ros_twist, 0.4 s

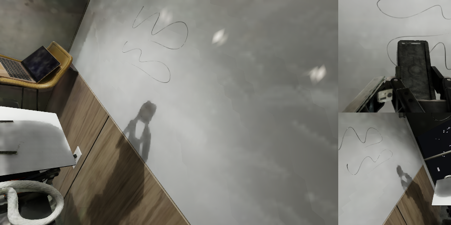R 393 11 660, 95 8 -31, -9 100 0, 46. Camera 171 -441 464, 85 48 -22, 52 -66 54

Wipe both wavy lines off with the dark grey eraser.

twist: {linear: {x: 0.073, y: -0.010, z: -0.014}, angular: {x: 0.00, y: 0.17, z: -0.03}}
gripper: {position: 0.006}
